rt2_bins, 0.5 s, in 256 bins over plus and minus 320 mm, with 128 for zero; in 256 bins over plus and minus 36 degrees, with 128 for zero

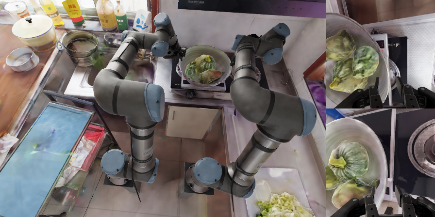R 640 -404 269, 17 34 -92, 6 -94 -34, 43. L 642 -53 275, 18 -34 -92, 7 94 -33, 38. Camera -188 -9 1055, 51 2 -86, 8 -100 2

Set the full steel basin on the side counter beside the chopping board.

0 133 130 123 128 148 128 147 132 126 122 128 148 128 148
